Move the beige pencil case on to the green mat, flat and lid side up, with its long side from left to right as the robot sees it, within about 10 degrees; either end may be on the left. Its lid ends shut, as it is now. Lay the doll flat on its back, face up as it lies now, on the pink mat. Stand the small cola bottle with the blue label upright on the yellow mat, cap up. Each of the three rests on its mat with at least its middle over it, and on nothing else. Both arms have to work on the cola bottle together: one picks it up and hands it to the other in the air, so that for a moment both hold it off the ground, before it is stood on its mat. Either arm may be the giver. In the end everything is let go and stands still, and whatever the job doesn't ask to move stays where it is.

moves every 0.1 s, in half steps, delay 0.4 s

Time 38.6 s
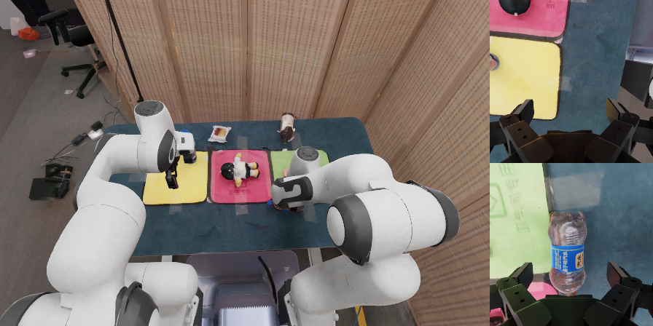C557 R554762369500600500494500400085e567616290 L444710366500600500516500401085e443621248

R493562518
R493554520
R493544522
R495540522
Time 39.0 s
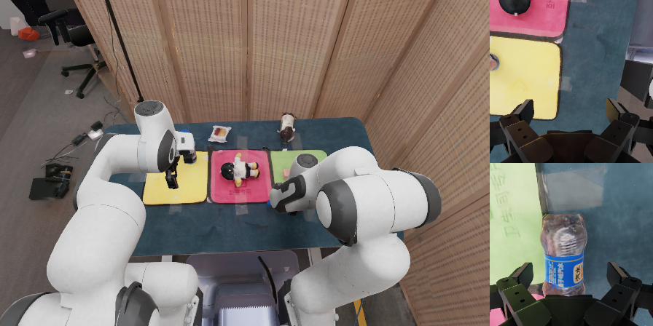C557 R555771368500600500494500400085e563618300 L444710366500600500516500401085e443621248

R497534522
R497530520
R497526520
R497526520
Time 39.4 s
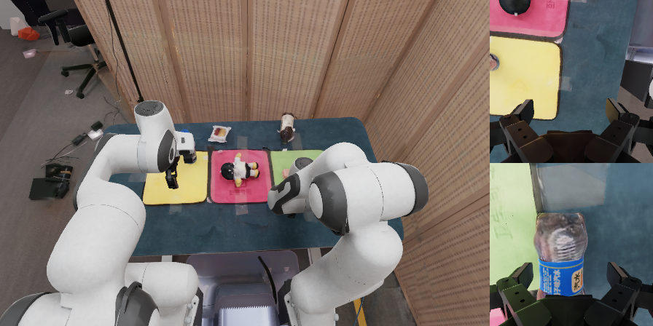C557 R554776368500600500494500400085e561620305 L444710366500600500516500401085e443621248

R497526520502502500460
R499526518502502500460
R499526514500502500460
R504524506498502498460
